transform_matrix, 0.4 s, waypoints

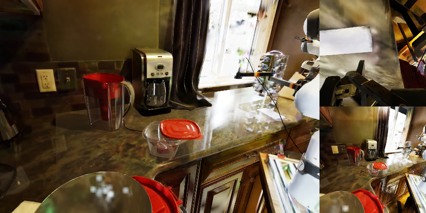R 567 -93 136, -33 34 -88, -84 -53 12, 85. Camera -611 340 425, 88 31 -36, 35 -94 4
matrix: 0.423 -0.842 -0.334 0.567 -0.778 -0.527 0.342 -0.093 -0.464 0.116 -0.878 0.136; gripper: 0.085

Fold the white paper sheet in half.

done
